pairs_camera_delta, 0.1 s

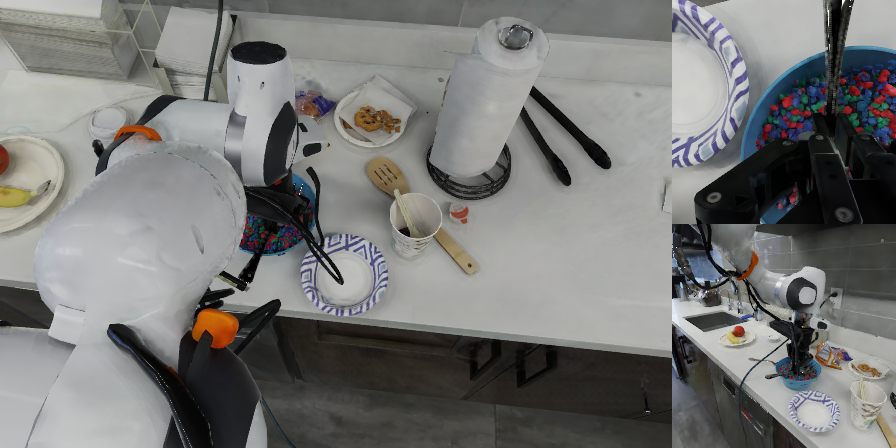R -109 2 895, -4 62 79, -94 -28 18, 12. Camera 873, -1 -46 -89

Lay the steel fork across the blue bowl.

position x=+1 y=-2 z=+10 rotation rx=+1.4 ry=-0.7 rz=-0.1 grip=-12
